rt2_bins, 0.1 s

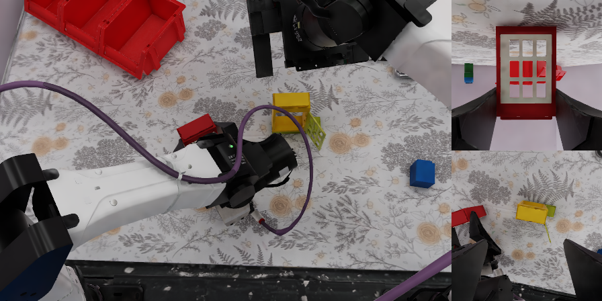R 333 -60 240, 54 15 -83, 18 -98 -6, 90. L 285 102 75, 56 31 -77, -49 87 0, 64. Camera 7 -2 705, 37 8 -92, 2 -100 -8

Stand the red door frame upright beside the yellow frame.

0 128 128 128 128 128 128 0 128 128 128 128 127 128 76
